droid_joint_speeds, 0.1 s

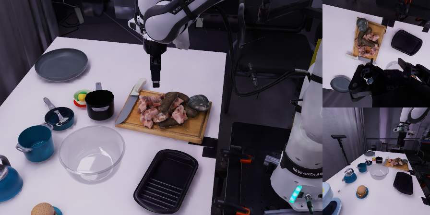R joints -8 -1 -16 -133 -2 133 -34, 462 -203 274, -1 -2 -100, -21 98 -2, 88. Camera 260 712 970, 15 -74 -66, -98 -20 0

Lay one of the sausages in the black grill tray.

[-0.02, 0.08, -0.01, 0.05, 0.03, 0.02, -0.05, 0.00]
